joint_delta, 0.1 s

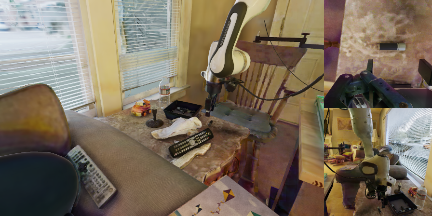R joints -1 42 -3 -130 16 174 -24, 494 -54 67, 2 0 -100, -11 99 0, 70. Camera 219 780 476, 51 -75 -42, -82 -57 1

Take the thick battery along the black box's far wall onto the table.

R516449485458499481507499
